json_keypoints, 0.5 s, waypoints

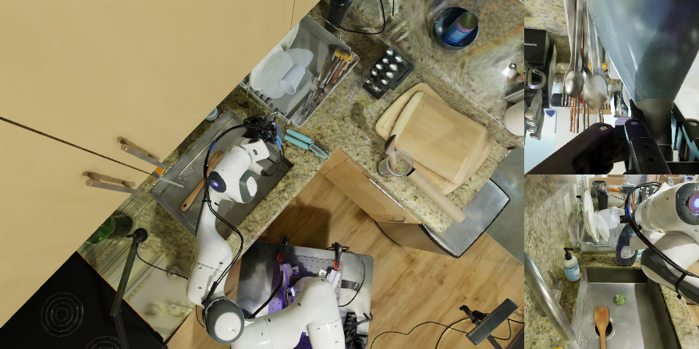R 647 248 425, 78 -38 -49, 43 90 0, 23. Camera 299 228 1504, 13 2 -99, 12 -99 -1
{"arm": {"points": [552.8, 293.3, 483.7, 637.7, 228.9, 424.6, 656.1, 267.5, 424.4]}}

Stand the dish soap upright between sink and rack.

{"arm": {"points": [558.9, 287.4, 470.5, 649.2, 233.9, 411.4, 657.7, 252.1, 411.4]}}
